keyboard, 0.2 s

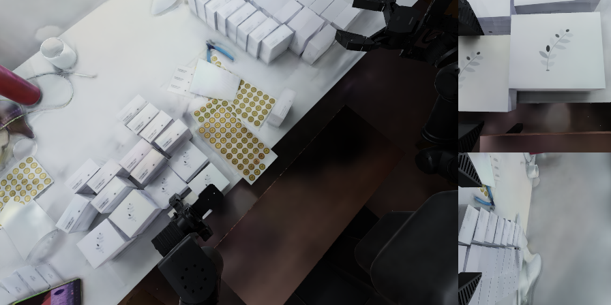R 294 523 487, -83 27 49, 50 -2 86, 108. L -117 748 -36, -11 99 11, 68 15 -72, 103. Camera 763, 0 98 21, 100 0 0

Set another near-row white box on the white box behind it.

L> r12 w3 k5 l4 x27
